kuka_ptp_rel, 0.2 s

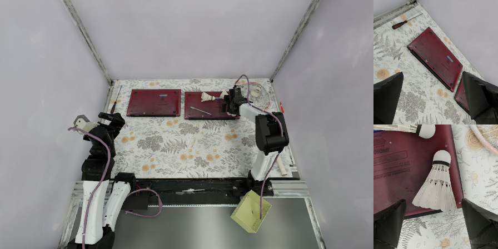R joints 10 108 68 -12 15 16, 449 -251 63, 64 -13 -75, -19 -98 1, 80. L joints -4 28 49 -36 -26 -45, 220 344 314, 90 38 -22, 43 -66 61, 87. Camera -185 6 982, 50 2 -86, 0 -100 -2

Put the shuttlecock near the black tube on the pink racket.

R: PTP_REL {A1 0.03, A2 0.73, A3 -0.34, A4 1.01, A5 0.02, A6 0.02}
R: GRIP(81.1)
